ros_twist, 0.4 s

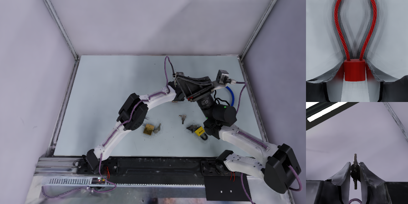R 213 -62 453, 46 53 71, 85 -4 -52, 14. L 407 -96 22, 63 0 -77, -1 -100 -1, 32. Camera -186 26 966, 51 1 -86, 1 -100 0

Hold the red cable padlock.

right_twist: {linear: {x: 0.000, y: 0.000, z: 0.000}, angular: {x: 0.00, y: 0.00, z: 0.00}}
right_gripper: {position: 0.000}
left_twist: {linear: {x: 0.000, y: 0.001, z: 0.045}, angular: {x: -0.01, y: 0.00, z: 0.00}}
left_gripper: {position: 0.000}
